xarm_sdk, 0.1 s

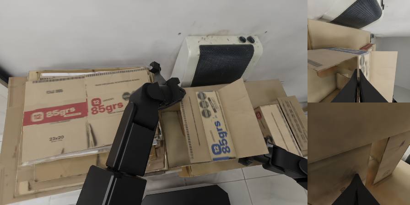R 393 -14 141, 51 82 -28, 85 -53 -1, 0. L 550 142 234, 29 -80 -52, 1 -54 84, 2. Camera 315 322 733, 38 -15 -92, -12 -99 11
right.set_servo_cartesian([392.7, -14.3, 141.0, -178.6, -73.8, 56.7])
right.set_gripper_position(0)
left.set_servo_cartesian([549.9, 141.6, 233.8, 121.7, -8.6, 14.7])
left.set_gripper_position(16)

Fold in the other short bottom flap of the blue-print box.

right.set_servo_cartesian([394.0, -18.8, 142.5, -180.1, -73.3, 58.4])
left.set_servo_cartesian([550.0, 141.8, 233.6, 121.8, -8.6, 14.8])
left.set_gripper_position(0)
